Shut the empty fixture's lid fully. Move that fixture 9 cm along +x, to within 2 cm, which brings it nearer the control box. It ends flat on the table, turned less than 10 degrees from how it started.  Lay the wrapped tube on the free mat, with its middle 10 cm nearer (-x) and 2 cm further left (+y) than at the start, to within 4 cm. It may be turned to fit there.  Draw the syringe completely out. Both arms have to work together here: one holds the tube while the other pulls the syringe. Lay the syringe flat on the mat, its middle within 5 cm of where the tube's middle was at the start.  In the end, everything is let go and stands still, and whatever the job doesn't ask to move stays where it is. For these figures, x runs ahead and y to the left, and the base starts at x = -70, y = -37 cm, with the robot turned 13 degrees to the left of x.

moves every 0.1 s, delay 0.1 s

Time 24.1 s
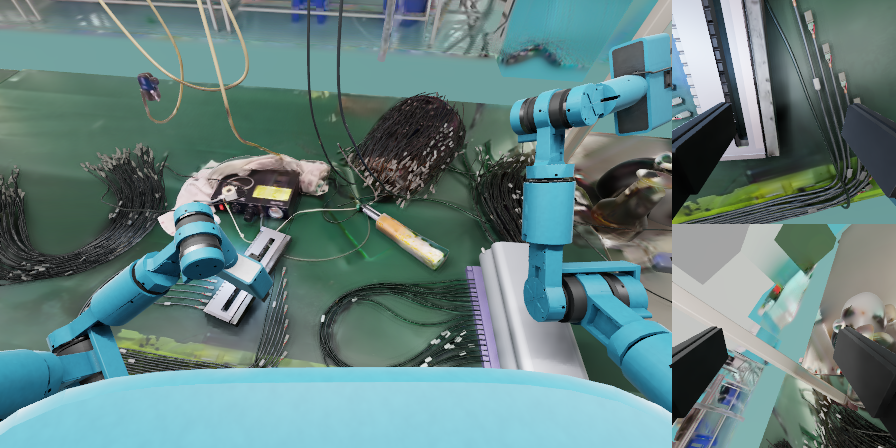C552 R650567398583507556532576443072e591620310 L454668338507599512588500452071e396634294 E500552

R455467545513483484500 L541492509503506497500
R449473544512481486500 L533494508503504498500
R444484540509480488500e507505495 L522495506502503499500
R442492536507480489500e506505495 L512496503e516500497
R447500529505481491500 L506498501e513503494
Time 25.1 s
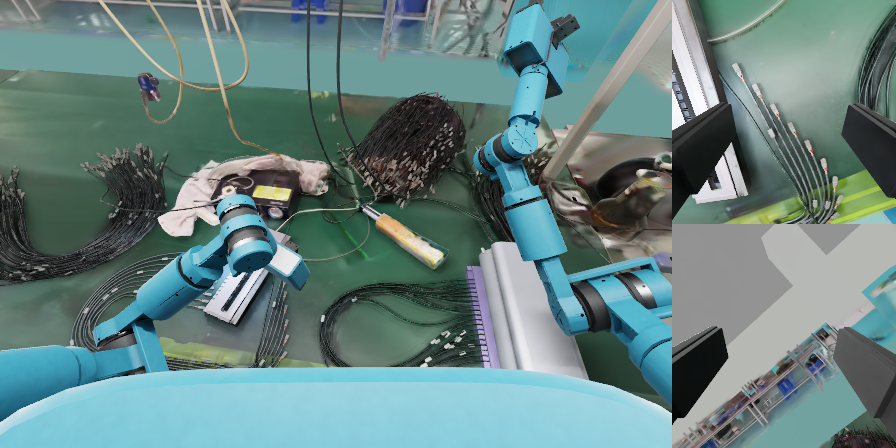C552 R601554431530463588576565502072e602624307 L473665343512598517583500444071e413633295 E500552

R494501502 Le504503495
Re495501499 Le503503495
Re495501499
hold
hold
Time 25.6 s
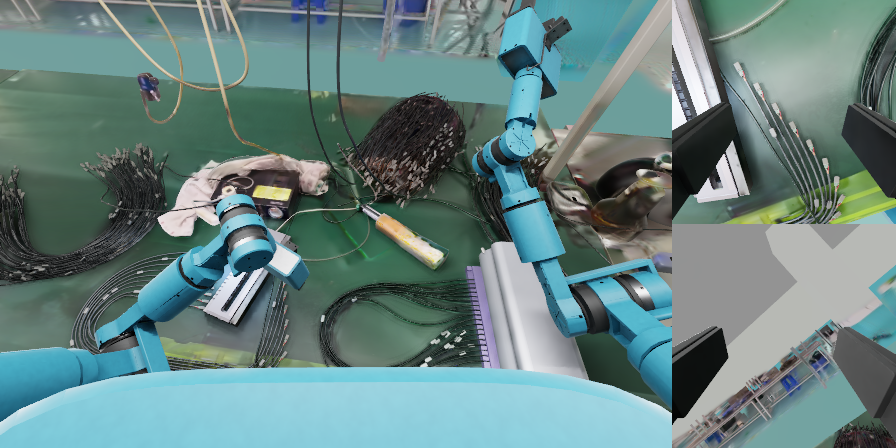C552 R599555432527462588576565504072e602625306 L472665343512598517583500444071e414634295 E500552

hold
B502496494
B503493489
B505490484
B505489481
B505488480
B505488480
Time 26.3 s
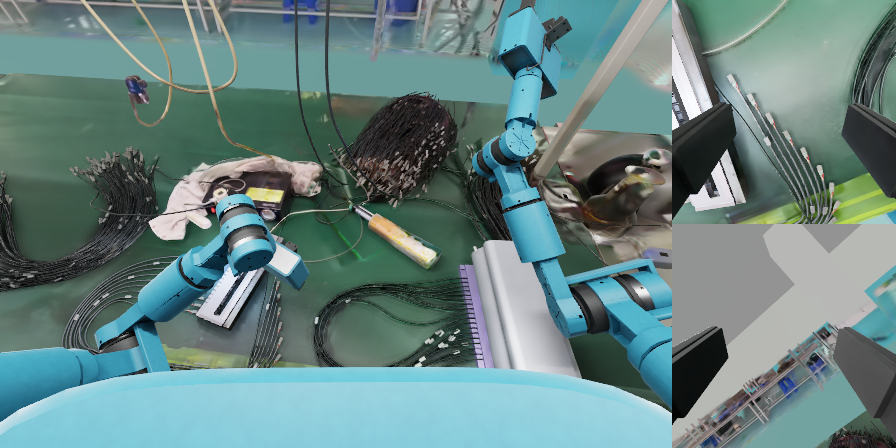C552 R599554426529462588576565502072e599624301 L471664340512598517582500443071e411633292 E500552

B505488480
B506487479
B506488479
B506488479
B505488479
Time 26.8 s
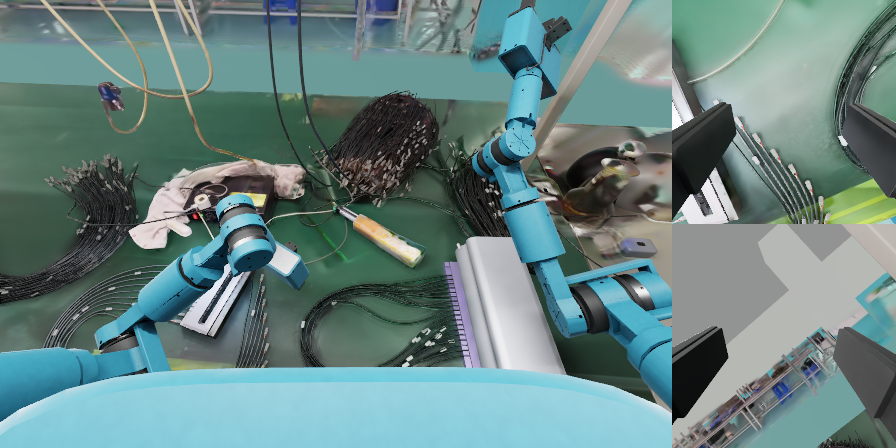C552 R601558430527462589576565504072e604628305 L474668341512598517583500445071e416637292 E500552

B505488479
B505488480
B505488480
B504491485
B503494490
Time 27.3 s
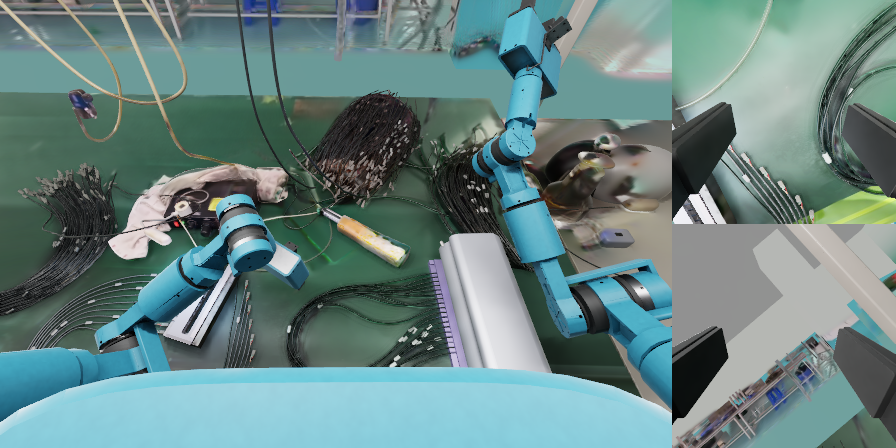C552 R599559432528462588576565504072e601628307 L472668344512598517583500444071e413637295 E500552

B502497494
hold
hold
hold
hold
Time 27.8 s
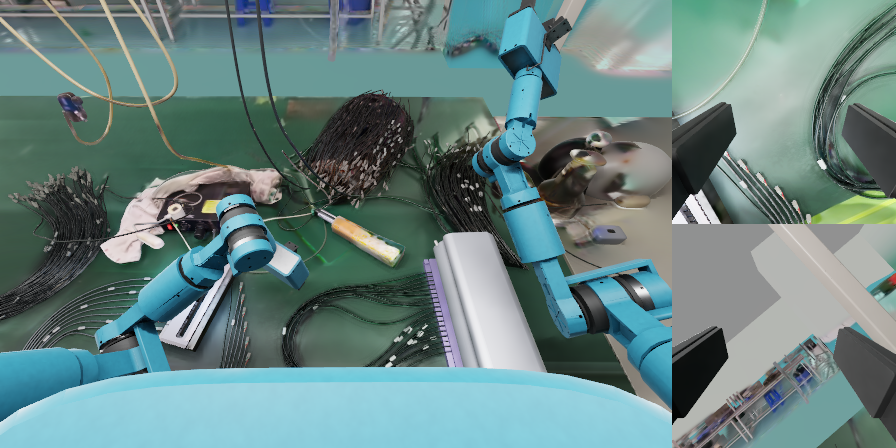C551 R598556430528462588576565503072e600626304 L471666342512598517583500444071e412635294 E500552

R501500500e500499500
R502500500501500502500e499499500
R503502500501500505500e498499501
R504503501500499508500e497498501
R505503501501498510500e496498501
R506504501502499513500e495499501
R508507501502499515500e494498501
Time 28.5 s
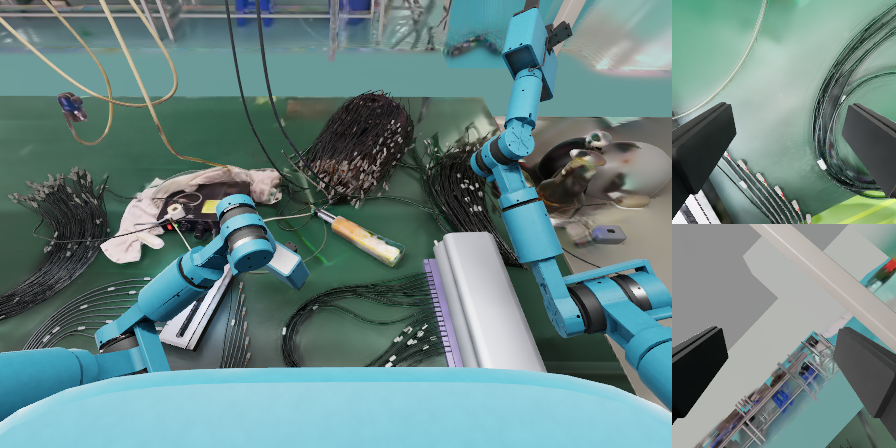C551 R601558430532465588567574505072e598626304 L471666342512598517583500444071e412635294 E500552

R507507501502498516500e493499500
R509510501502498519500e492498501
R509511501503498521500e492498501
R509513501503499523500e491498501
R509516502504499524500e489497501
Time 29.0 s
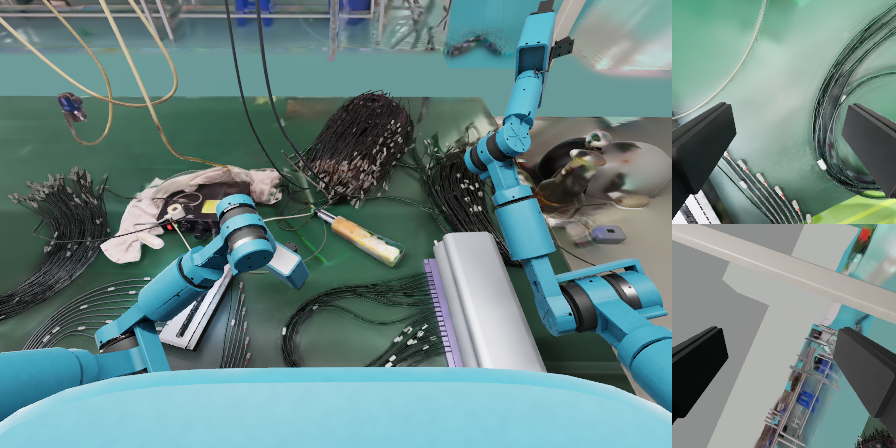C551 R605564430540474588535593511072e594625305 L471666342512598517583500444071e412635294 E500552

R507517501504499525500e489498500
R508520500504499527500e489497501
R506521501505500528500e489497501
R505524500505501529500e488496501
R503525499505501530500e487497500
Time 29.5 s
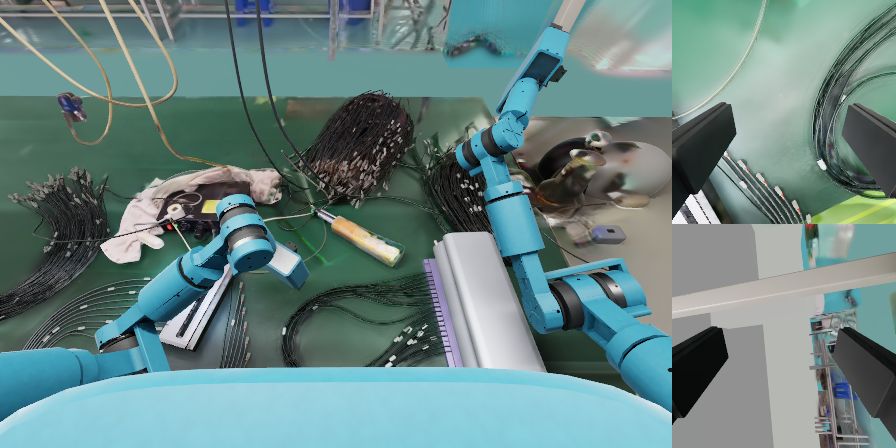C551 R610575431549491587484597519072e588624305 L471666342512598517583500444071e412635294 E500552

R501529499505502532500e486496500
R499531498505503532500e486496501
R497531497505504532500e487496500
R494532496505506532500e486495501
R491534496504507533500e485495500
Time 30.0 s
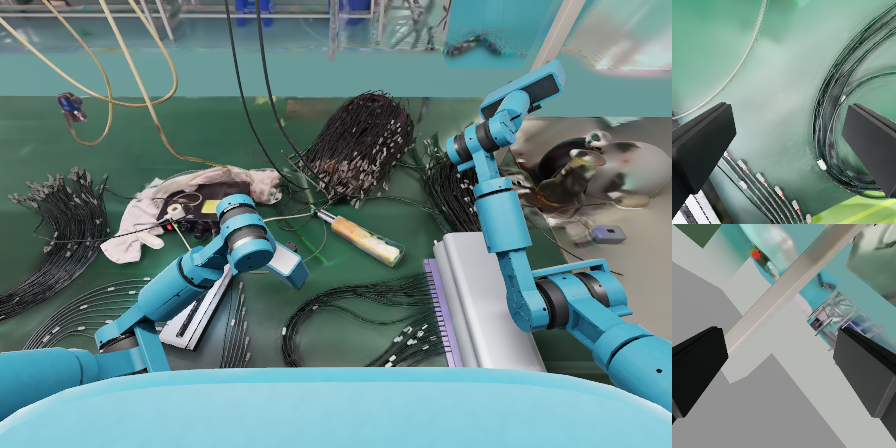C551 R610592429553515583433567531072e581623305 L471666342512598517583500444071e412635294 E500552

R489535495504507533500e486495499
R486536493504508533500e486496498
R483536491503510532500e486496498
R481535490503511531500e486495499
R478535489502512531500e486496498
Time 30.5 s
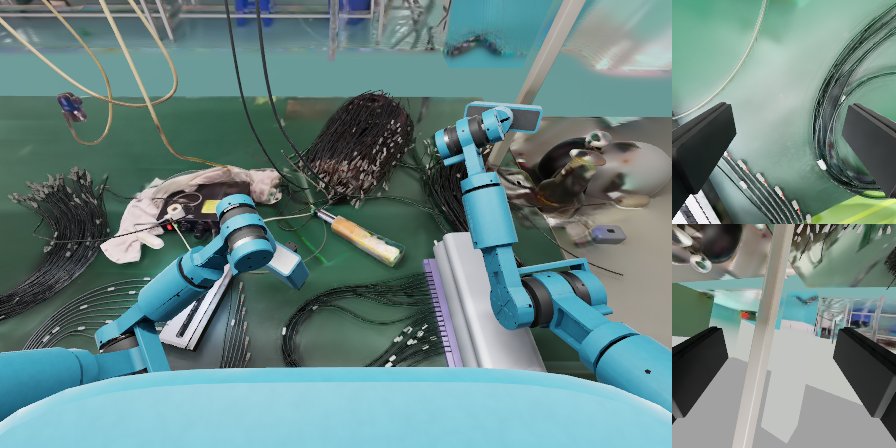C551 R603612425549542576413513548072e574620305 L471666342512598517583500444071e412635294 E500552

R475536487501513531500e485495498
R473533487501514530500e485495498
R471533485499514529500e486495498
R469531483498515528500e486495498
R468529482498516527500e487495497
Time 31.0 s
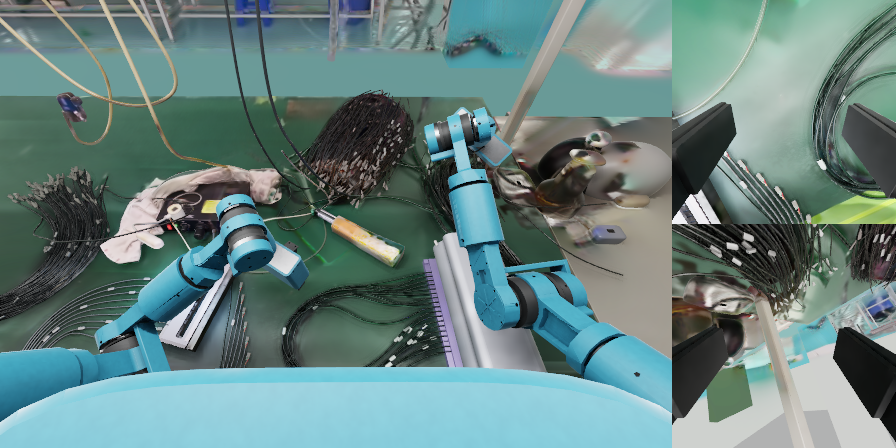C551 R589632417536567565436467570072e566618304 L471666342512598517583500444071e412635294 E500552

R467527481497516525500e487495497
R466526480495516524500e487494497
R466523479495516522500e488495497
R466520478495516521500e488496497
R465518478493515520500e489495497
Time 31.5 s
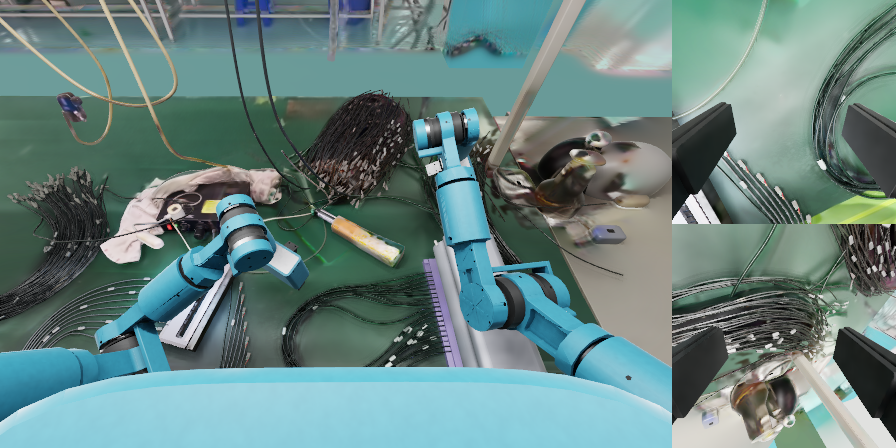C551 R571646406519585550482453586072e559615303 L471666342512598517583500444071e412635294 E500552

R466516478493515518500e489494498
R467514478493515516500e489495497
R468513477492515515500e490495497
R470510478492514514500e491494498
R471508479491513513500e492495498
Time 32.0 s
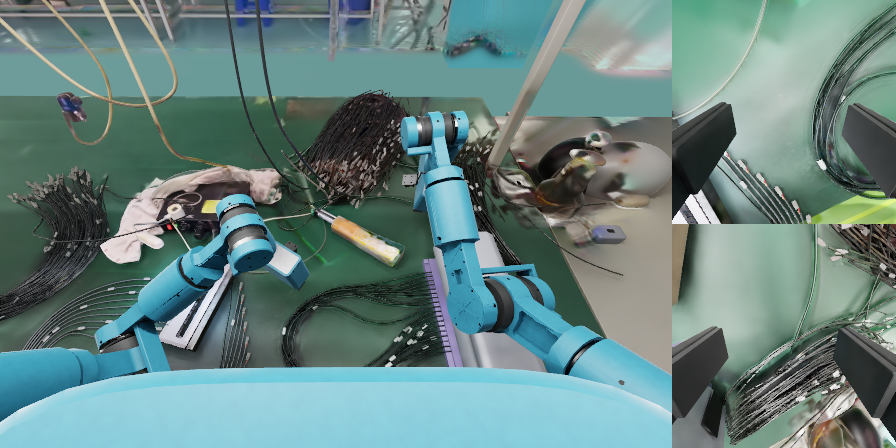C551 R553654393502594534522467592072e554613301 L471666342512598517583500444071e412635294 E500552

R473506480491512511500e492495498
R476504481493511509500e492496497
R477504482493510509500e493497496
R480503483493509508500e494497498
R483502485494508506500e495497498
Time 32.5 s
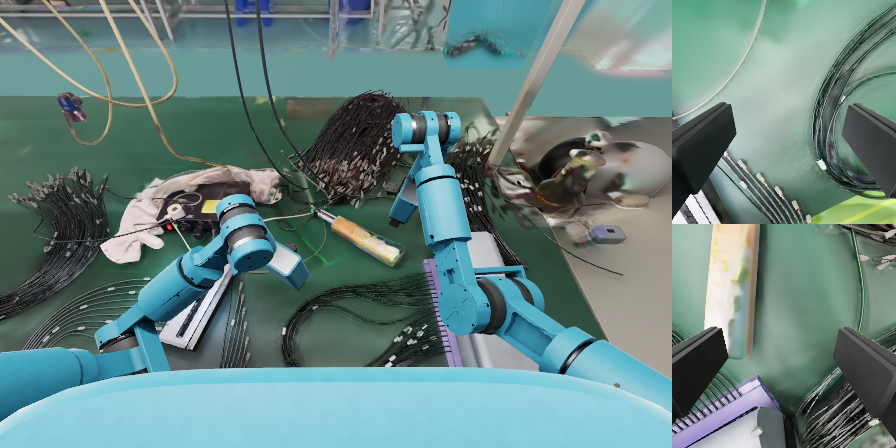C551 R539658383489597520547488588072e550611300 L471666342512598517583500444071e412635294 E500552

R485502487494506505500e495497498
R488501490495505504500e497497499
R490500492496505503500e497498499
R494500495498503502500e498499499
R497500497e499500499
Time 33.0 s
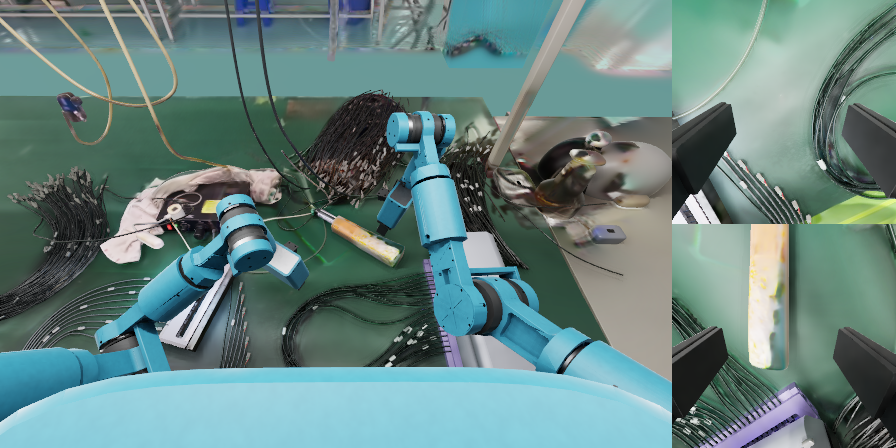C551 R532659377483598512556500583072e548610299 L471666342512598517583500444071e412635294 E500552

Re500499500
hold
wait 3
R500504499
R499509498
R499520495499501500500
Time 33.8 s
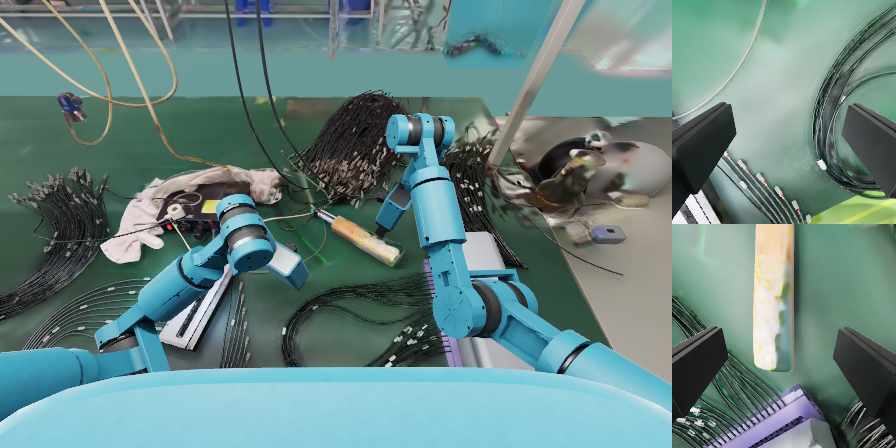C551 R532660376482598511557501582072e547611298 L471666342512598517583500444071e412635294 E500552

R499529492
R498530493
R497528494
R497525497
R497522500
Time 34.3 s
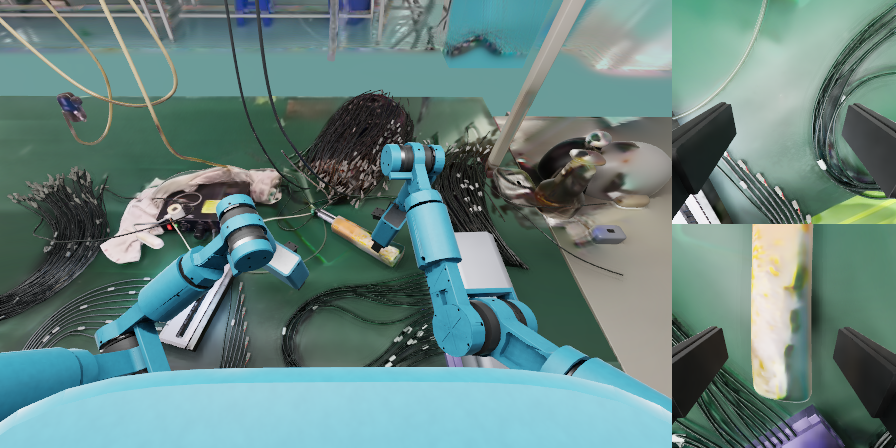C551 R530674373482598511558501582072e548616293 L471666342512598517583500444071e412635294 E500552

R497521501
R497521501e496497498
R498515501e495495499
R496510499
R499504500500500500493
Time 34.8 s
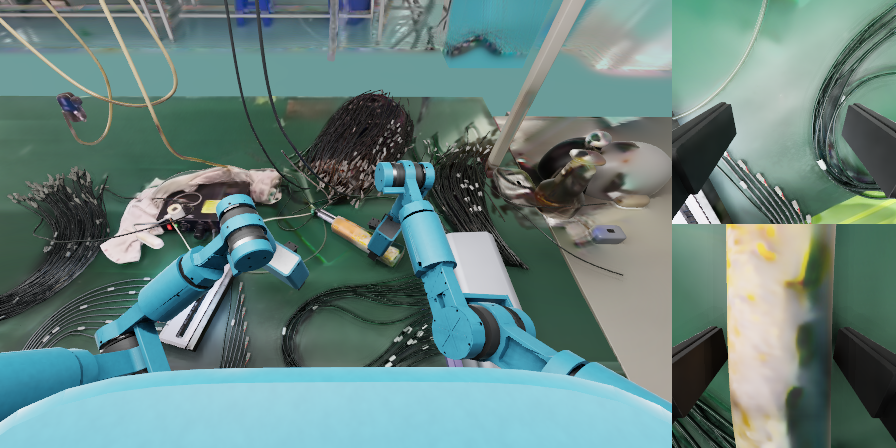C551 R529684374483598511558501582072e548617292 L471666342512598517583500444071e412635294 E500552

R500501500500500500493
R500500500500500500487
R500499500500500500487
R500499500500500500487
R500500500500500500487
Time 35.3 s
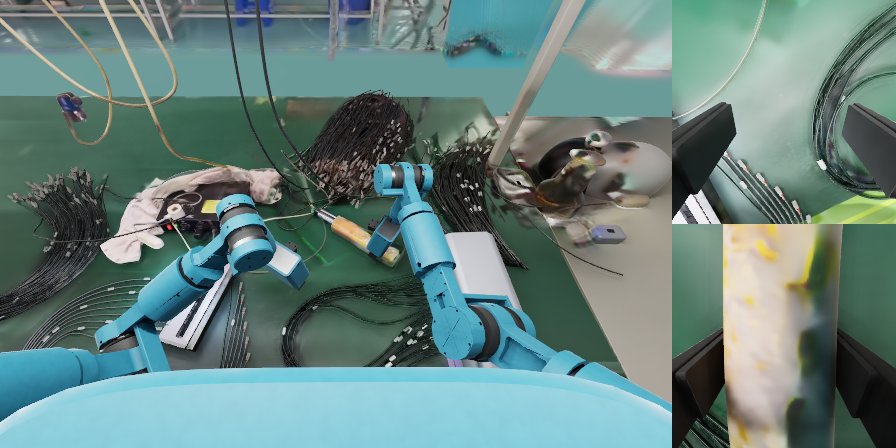C551 R529685374483598511558501582055e548617292 L471666342512598517583500444071e412635294 E500552

R500500500500500500487
R500499500500500500487
R500499500500500500493
R500499500500500500493
R500500500500500500493
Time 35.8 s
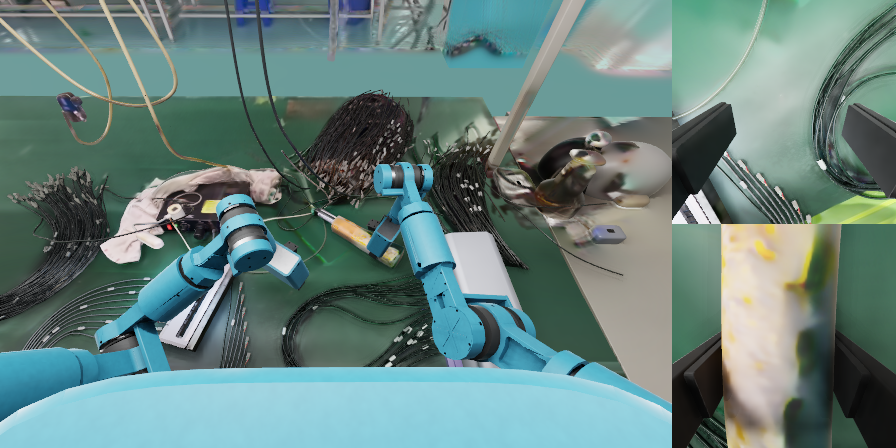C551 R529685374483598511558501582052e548617292 L471666342512598517583500444071e412635294 E500552

hold
R500494501
R500490501
R502482504500498500490 Le502502496
R504474507500496500490 Le502502496
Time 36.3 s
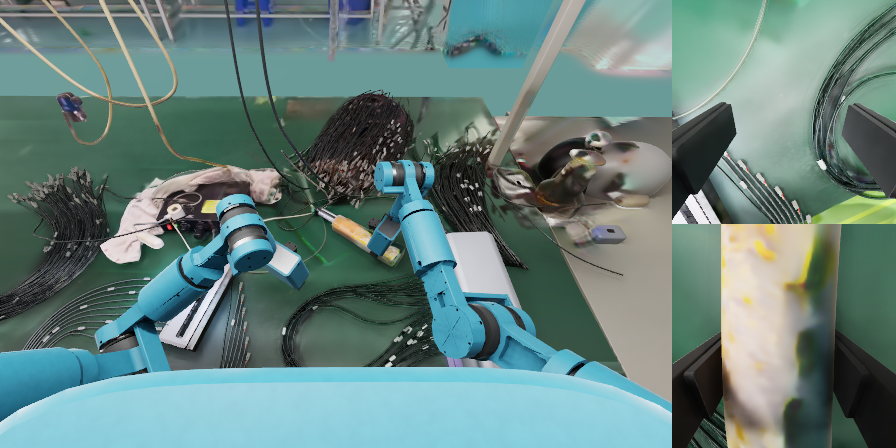C551 R529682374483598511557501582052e548616293 L471666342512598517583500444071e412635294 E500552

R508476510500490500490 L503498502501502498493
R511483512500485500490 L504495506502505497493
R513488513501484500490 L508490513504509494487
R514489512501484500490e505480517 L511486520506513491489
R514490512500484500490e504476518 L515481528508518488495
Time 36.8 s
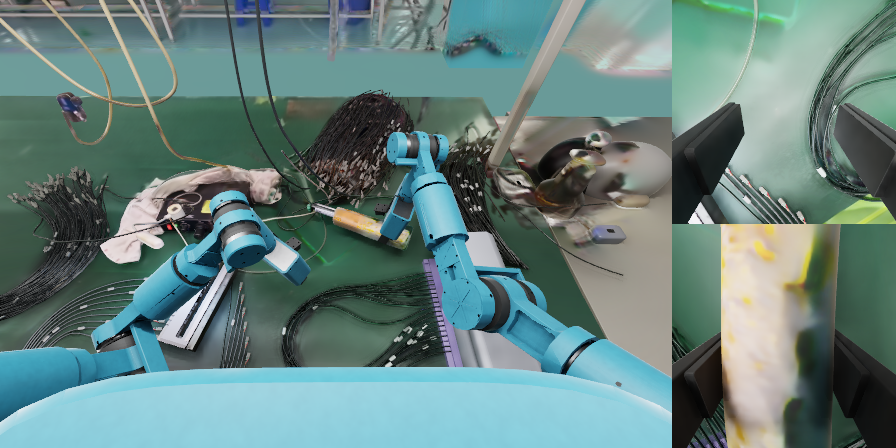C551 R534673379481598507536501593052e552610302 L475664346521596519576497435059e410634295 E500552

R510489511499483501490 L518478534510521486500
R516490510500483501490 L519481538510521485500
R520492509500484500490 L520485538510522485500
R525495505500484500490e512485513 L519491538509520486500
R529497502500484500490e510488510 L517497535508518488500
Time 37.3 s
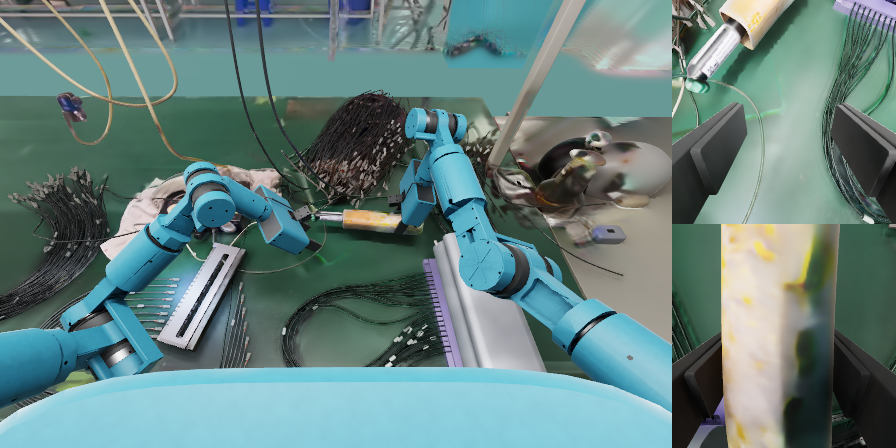C551 R543669384479598499504501600051e558601311 L487654364555581520541495409057e399629301 E500552

R522498500500487501490 L514499529507515490500
R521499501500490500490 L512500524505511492500
R515500500500493500490 L509499515503507495500
R510499500500496500490 L505499510502504497500
R504500500e498494501 L503499504501502499500
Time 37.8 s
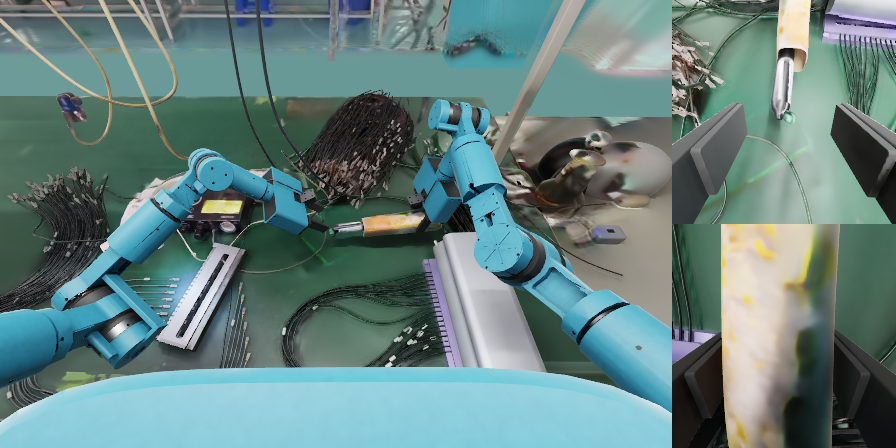C551 R554668384479598495483501599051e563598315 L492654377570570514519500402056e398623307 E500552

Re496495500
hold
hold
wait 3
L503504500
L506508501
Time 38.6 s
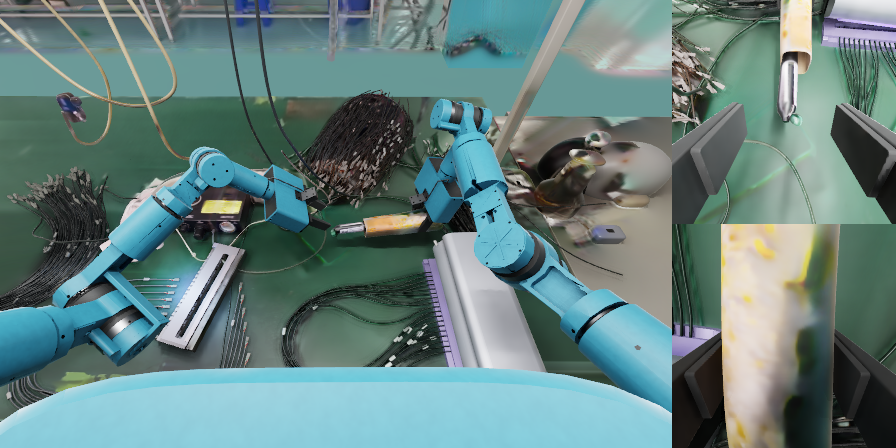C551 R555668384479598495483502598051e563597315 L493654378571569513518500402056e399622308 E500552

L513515501500501500500
L519521502
L519520501500501500500
L517517501
L516516502
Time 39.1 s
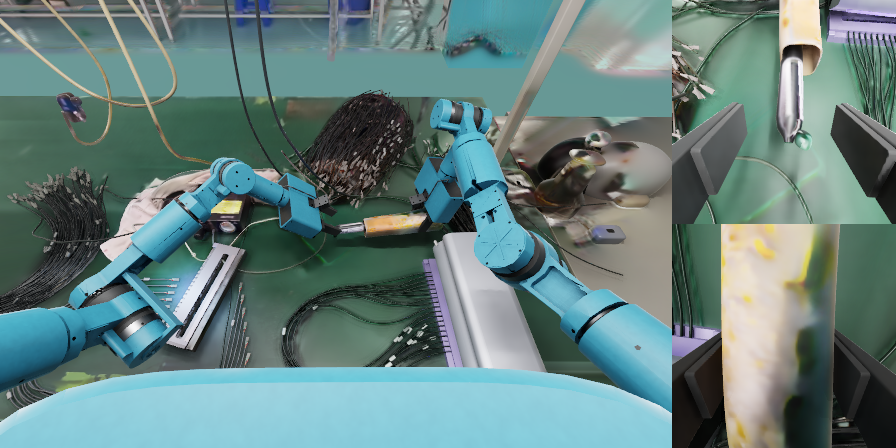C551 R555668384479598495483502598051e563597315 L501662379571569513517501401056e405622307 E500552

L516515502
L512510501e505493505
L508506500e500493506
L503503501500501500493
L501501500500501500493
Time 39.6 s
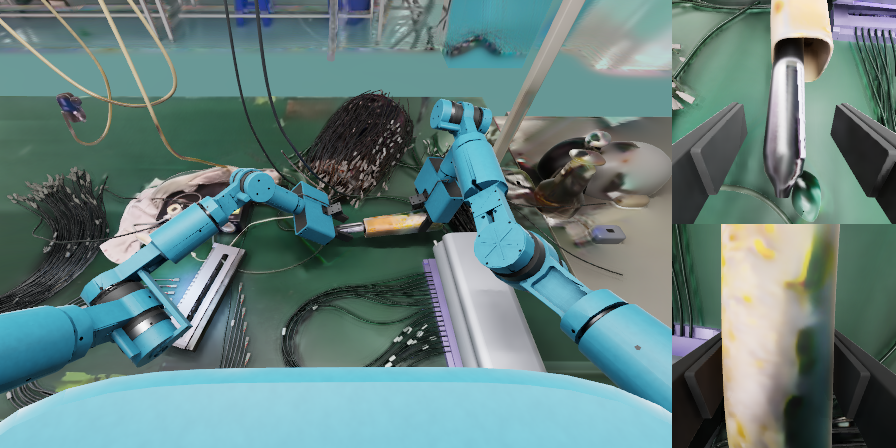C551 R555668384479598495483502598051e563597315 L508669380572569512516500401055e410621308 E500552

L500500501500500500487
L500499500500500500487
L500499500500500500487
L500499500500500500487
L500499500500500500487
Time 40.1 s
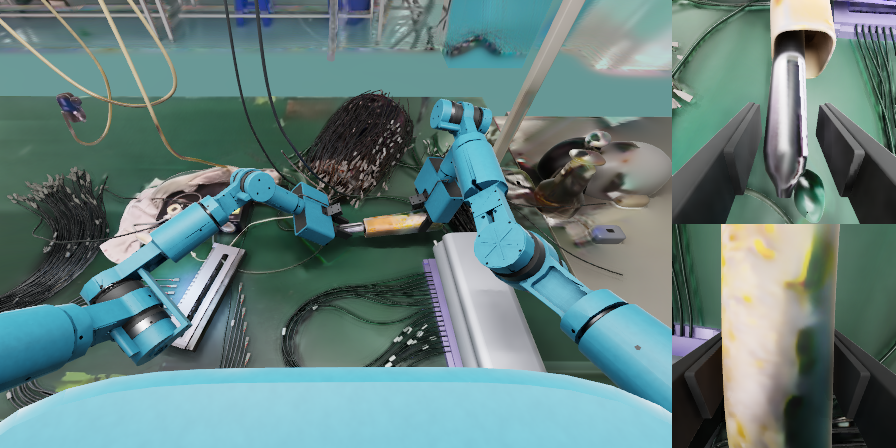C551 R555668384479598495483502598051e563597315 L507669380571569512516500401034e410621309 E500552

L500500500500500500487
L500500500500500500487
L500499500500500500487
L500499500500500500493
L500500500500500500493
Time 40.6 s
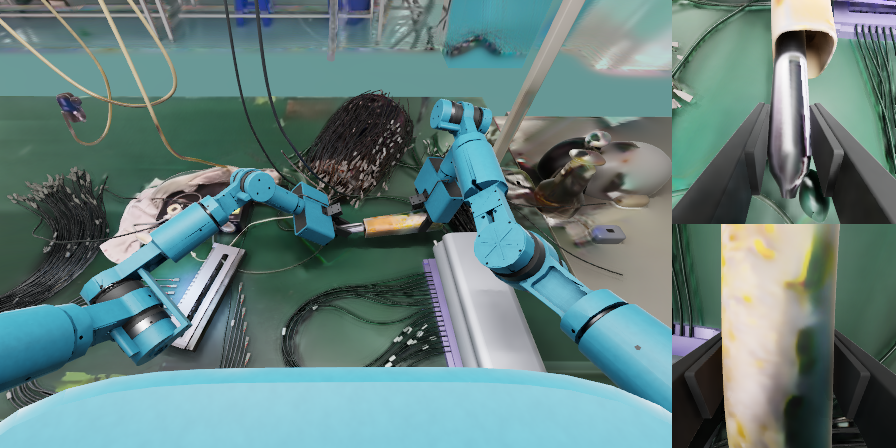C551 R555668384479598495482502598051e563597315 L507669380571569512516500401024e410621309 E500552

L500500500500500500493
hold
L496499499
L492500498
L484500498
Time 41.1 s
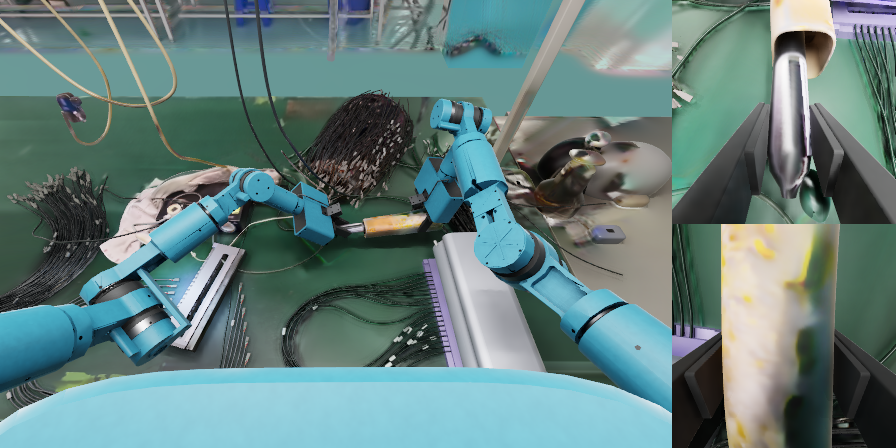C551 R554668384479598495482502598051e563597315 L507669379572569512516500401024e408621308 E500552

L478500497
L476500497
L476500497
L476501497
L477500497
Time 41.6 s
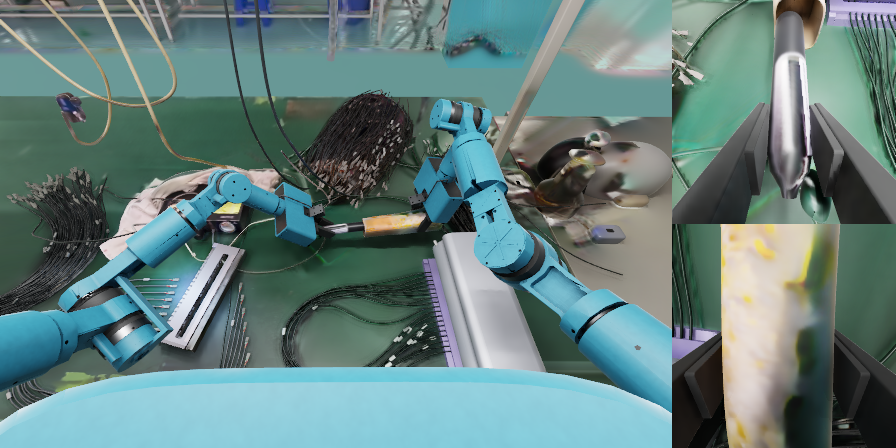C551 R554668384479598495482502598051e563597315 L496668378572569512516501401024e400624306 E500552

L484500498
L490500499
L495500500
hold
hold
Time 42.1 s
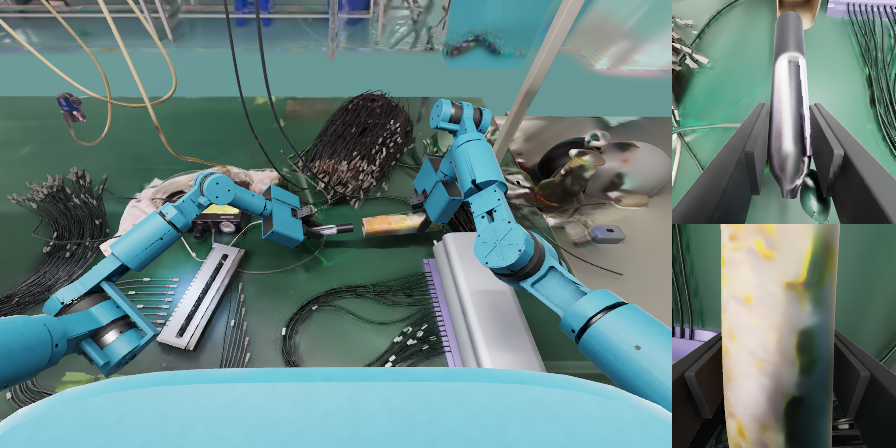C551 R554668384479598495482501598051e563597315 L489668377572569512516501401024e395625305 E500552

hold
L502504501
L503510502
L505521503
L508529505
L516525507
L523519509
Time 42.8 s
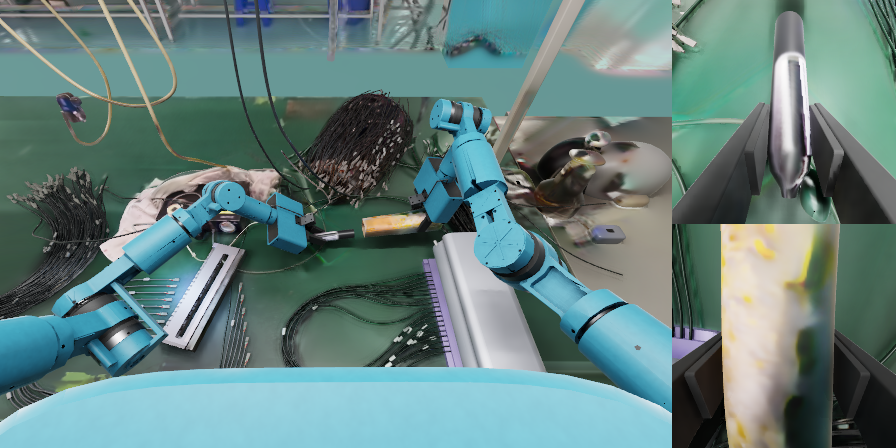C551 R554668384479598495482501598051e563597315 L491679379571569512516501401024e399625305 E500552

L529512511
L532507511
L530503509
L525503507
Re496496500 L518504504
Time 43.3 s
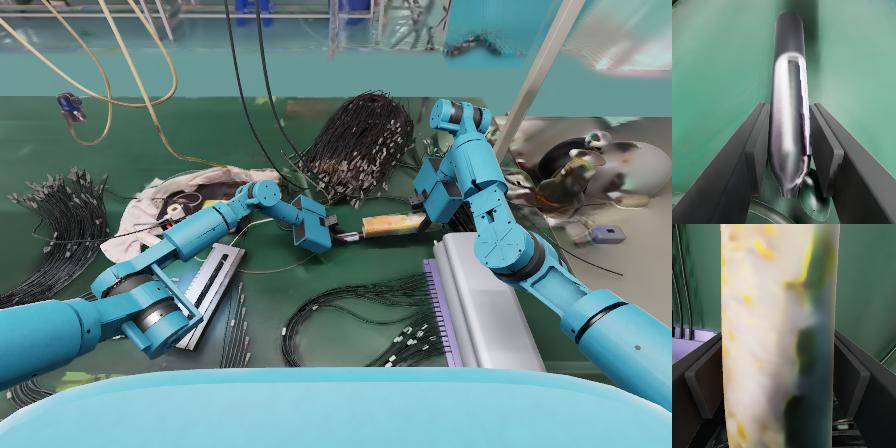C551 R554668384479598495482501598051e563597315 L506686384571569512516501401024e415618310 E500552

Re496495500 L512503502
R498499500 L506501501500500500519e503492505
L502498500500500500519e497497503
L498500500500500501510
hold
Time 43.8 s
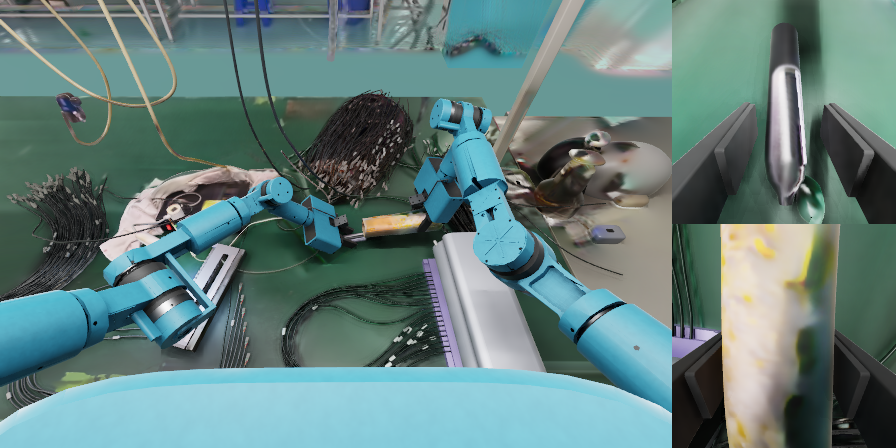C551 R554668384479598495482502598051e562596315 L512686385572569512516500401042e421613313 E500552

hold
hold
hold
hold
L498496500
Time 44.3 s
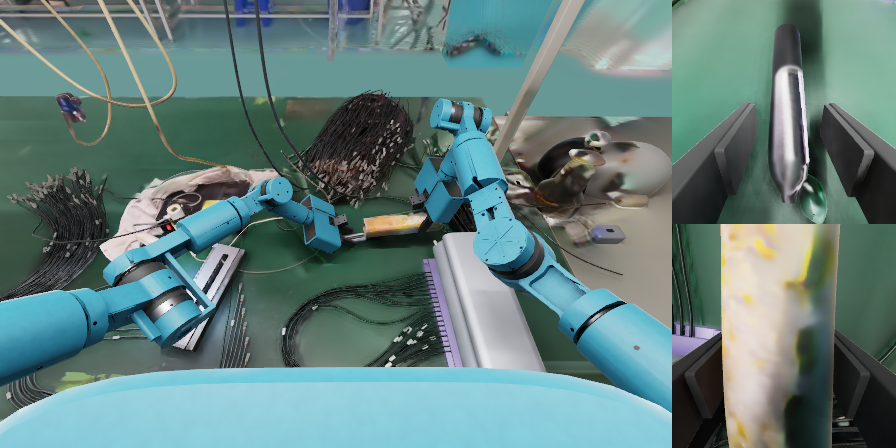C551 R555668384479598495482502598051e562596315 L511686385572569512516500401042e420613313 E500552

L495492499
L488485498
L483480497
R495499499 L480475499e467503502
R490500498 L479472499e467499504
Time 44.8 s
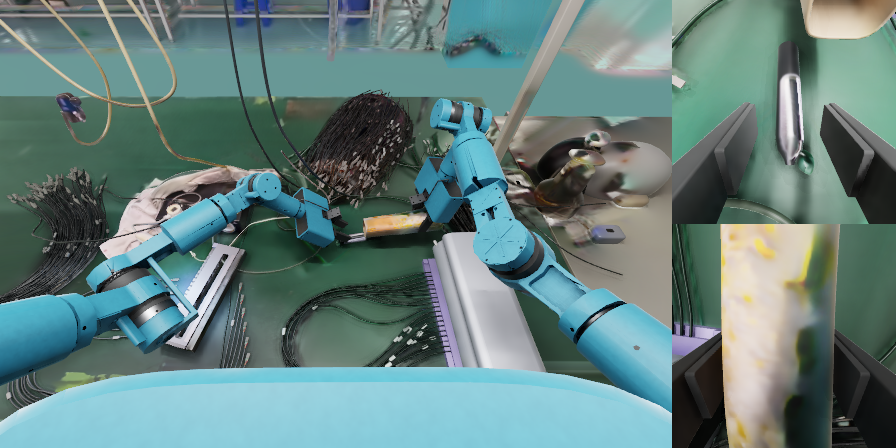C551 R554668384479598495482502598051e561596315 L506678385572569512516500401042e412616312 E500552

R478501495 L475465500
R469502493 L473459502
R462504486 L474461503
R458506480 L476463502
R460509472500501500490 L481469502
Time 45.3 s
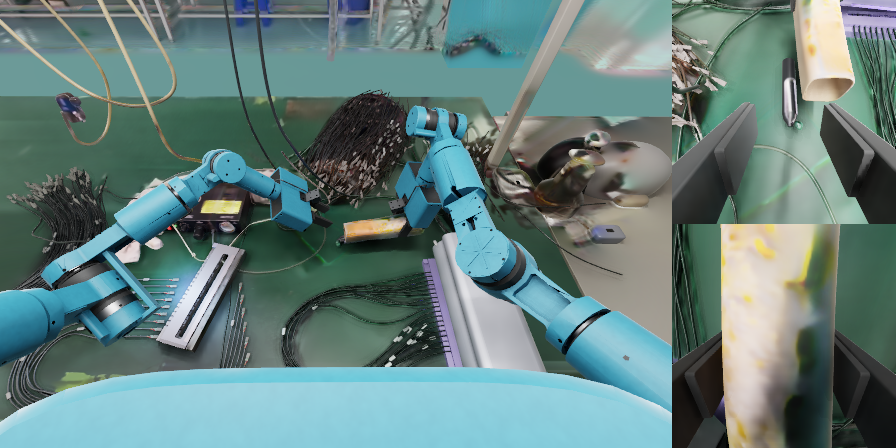C551 R539669380479598495482501598051e554598310 L493659384571569511516500401042e396614314 E500552

R466509467500502500490 L485477502
R475512470 L490484501
R483514477500501499490 L494490501
R488515484 L497495501
R493515490 L499498500
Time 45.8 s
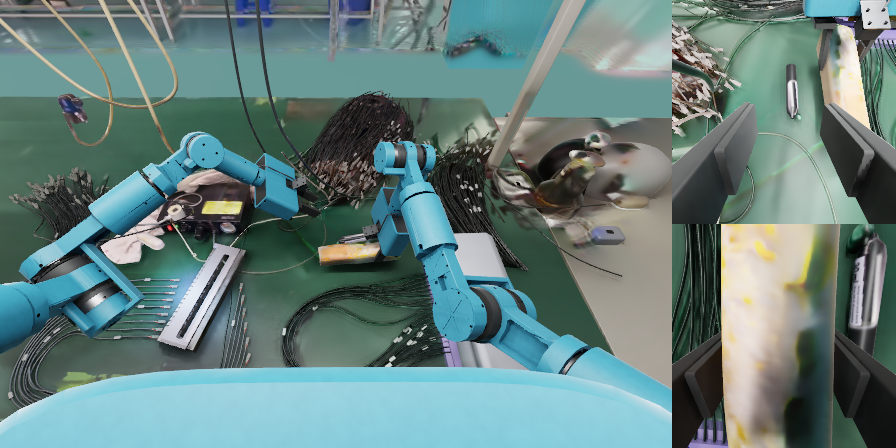C551 R525677365479598495485502599051e548612297 L487650384571569512516501401042e390611315 E500552

R497515495 L500498500
R500517498
R500513499
R500510499
R500505500500500500518
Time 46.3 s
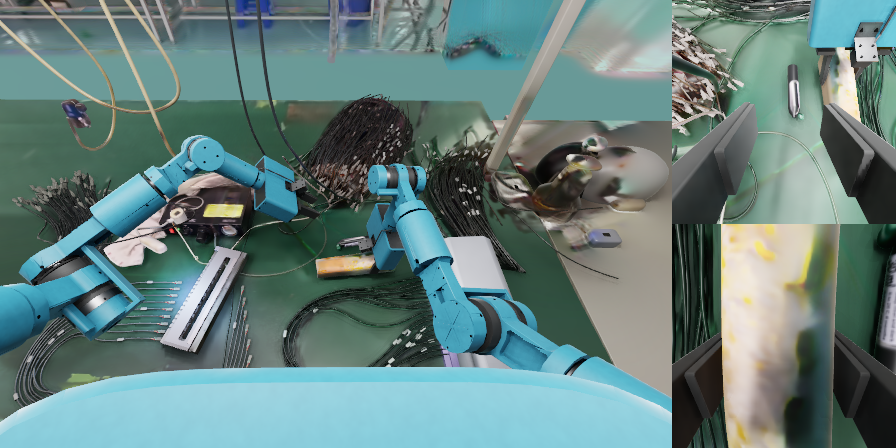C552 R529689361479598495485502599051e553616291 L492654382571569512516501401042e395613312 E500552

R501501500500501500518e497496498
R500499500500501500509e497496498
hold
hold
hold
